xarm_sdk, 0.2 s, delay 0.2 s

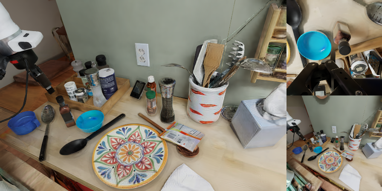R 325 57 203, 20 -3 -98, 26 96 3, 60. Camera 35 -551 535, 68 44 -58, 49 -87 -8
arm.set_servo_cartesian([324.6, 56.8, 202.8, 178.4, 11.3, 164.5])
arm.set_gripper_position(580)

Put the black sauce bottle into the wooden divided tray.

arm.set_servo_cartesian([330.0, 50.4, 193.8, 180.2, 11.9, 163.8])
arm.set_gripper_position(573)
